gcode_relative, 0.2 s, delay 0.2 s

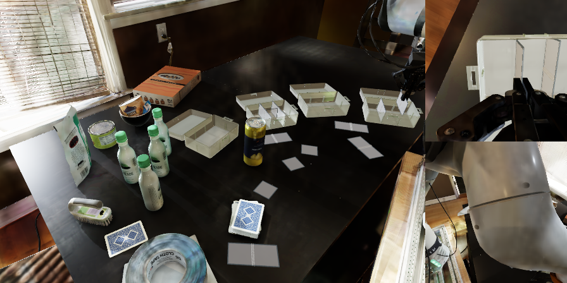R 164 -561 94, 1 -2 -100, 95 30 0, 5. Camera 195 495 546, 49 -63 -60, -80 -60 -3

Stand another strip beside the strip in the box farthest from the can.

G91 G1 X0.0 Y0.2 Z-1.0 A0.0 B0.0 C0.0 S0.1
